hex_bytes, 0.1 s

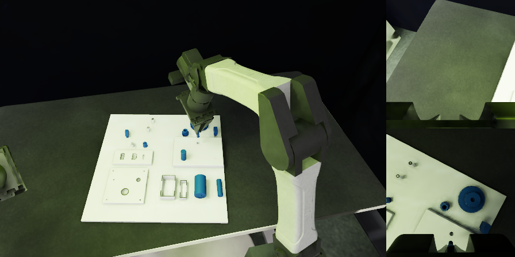R 18 618 521, -17 94 30, 89 1 46, 10. L -390 545 283, -32 76 57, 87 0 49, 31. Camera 703, 0 76 65, 100 0 0

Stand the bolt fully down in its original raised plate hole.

7BF8057F77FA7F1801FFF800800800800800800966
